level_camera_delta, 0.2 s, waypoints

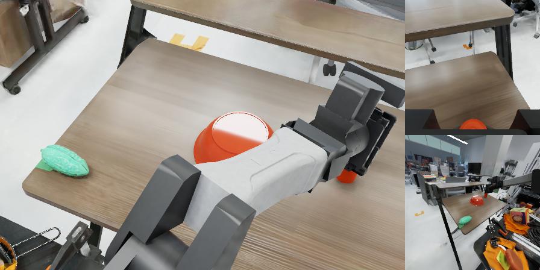R 250 641 524, 56 54 64, 75 0 -66, 30. Camera 698, 0 75 66, 100 0 0

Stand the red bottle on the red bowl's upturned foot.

R499486500500500500470
